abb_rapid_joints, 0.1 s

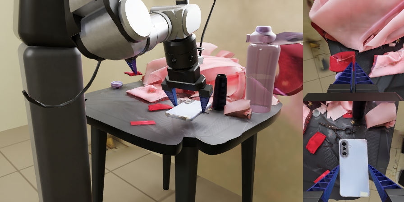R joints -4 -25 23 -117 -19 79 -86, 316 -157 62, 37 19 -91, 46 -89 0, 90. L joints -8 30 5 -101 29 77 86, 389 353 79, 41 -1 -91, -1 -100 1, 8. Camera -194 -793 330, 48 82 -29, 86 -51 0
T_ROB_R: MoveAbsJ [-4.3,-24.7,22.5,-117.4,-18.5,79.0,-86.1], vmax, fine, tool0;
T_ROB_R: g_MoveTo 89.9;
T_ROB_L: MoveAbsJ [-7.8,30.0,5.1,-100.7,28.7,77.2,86.2], vmax, fine, tool0;
T_ROB_L: g_MoveTo 8.1;

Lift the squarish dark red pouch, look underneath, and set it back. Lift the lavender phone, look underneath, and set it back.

T_ROB_R: MoveAbsJ [-0.3,-22.4,27.2,-123.8,-12.8,81.6,-83.0], vmax, fine, tool0;
T_ROB_R: g_MoveTo 69.8;
T_ROB_L: MoveAbsJ [-7.8,33.7,9.0,-99.8,33.2,77.8,89.0], vmax, fine, tool0;
T_ROB_L: g_MoveTo 0.0;
